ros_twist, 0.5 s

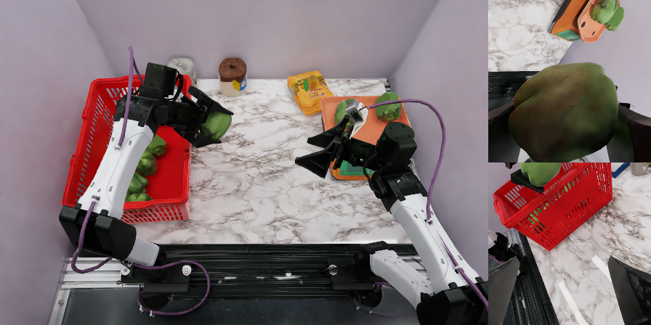R 244 -116 314, 45 89 -7, 80 -44 -41, 103. L 308 104 325, 38 -65 -66, 57 -40 72, 75. Camera -159 45 959, 49 0 -87, 0 -100 0

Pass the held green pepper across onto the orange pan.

right_twist: {linear: {x: -0.008, y: 0.059, z: -0.001}, angular: {x: 0.01, y: 0.01, z: 0.12}}
right_gripper: {position: 0.104}
left_twist: {linear: {x: -0.066, y: -0.115, z: -0.139}, angular: {x: -0.54, y: 0.03, z: -0.34}}
left_gripper: {position: 0.035}
